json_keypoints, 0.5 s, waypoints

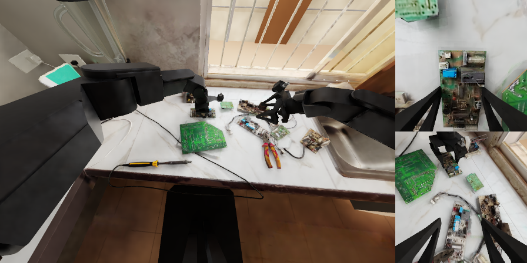R 531 -242 135, 42 56 -71, 86 -49 12, 68. L 622 -8 14, 0 -18 -98, -100 0 0, 65. Base. Camera 218 24 492, 50 0 -87, 1 -100 0
{"right": {"points": [481.0, -310.0, 220.2, 493.2, -221.0, 129.3, 569.0, -263.8, 140.0]}, "left": {"points": [621.2, 13.8, 132.0, 579.2, -8.3, 13.9, 663.9, -8.5, 14.2]}, "base": [0.0, 0.0, 0.000]}

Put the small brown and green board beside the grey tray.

{"right": {"points": [480.8, -310.2, 219.6, 492.7, -221.2, 128.5, 569.0, -264.3, 139.2]}, "left": {"points": [619.6, 3.7, 135.2, 583.5, -19.8, 17.5, 655.7, -21.2, 17.8]}}
